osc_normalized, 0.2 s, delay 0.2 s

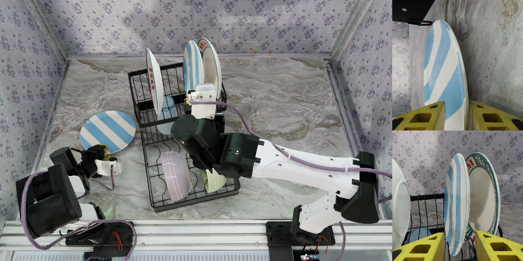R 254 -2 358, 98 6 -18, 6 -100 2, 25. L 270 325 35, 81 -30 -51, -54 -5 -84, 18. Camera -186 3 947, 51 1 -86, 0 -100 -1

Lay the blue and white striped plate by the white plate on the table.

[0.000, 0.000, 0.000, 0.000, 0.000, 0.000, 0.46, -0.008, -0.011, 0.007, -0.026, 0.011, -0.004, -0.09]
